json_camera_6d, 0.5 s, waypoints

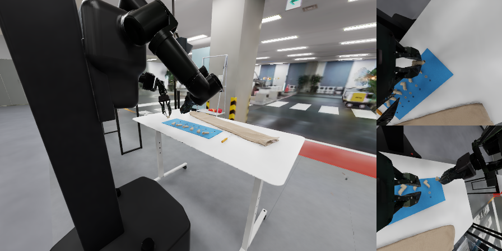R -39 -94 1038, -46 58 67, 79 -7 61, 17. L -163 -79 1118, 17 94 28, 98 -18 0, 15. Camera 361, 0 -94 -33
{"right": {"position": [-0.039, -0.094, 1.038], "rotation": [-0.400, -0.811, 0.427, 0.792, -0.071, 0.607], "gripper": 0.017}, "left": {"position": [-0.163, -0.079, 1.118], "rotation": [-0.052, -0.273, 0.961, 0.984, -0.181, 0.002], "gripper": 0.015}}

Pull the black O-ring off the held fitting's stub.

{"right": {"position": [-0.040, -0.094, 1.038], "rotation": [-0.399, -0.812, 0.427, 0.792, -0.071, 0.607], "gripper": 0.020}, "left": {"position": [-0.165, -0.100, 1.131], "rotation": [0.600, -0.434, 0.672, 0.691, -0.141, -0.709], "gripper": 0.000}}
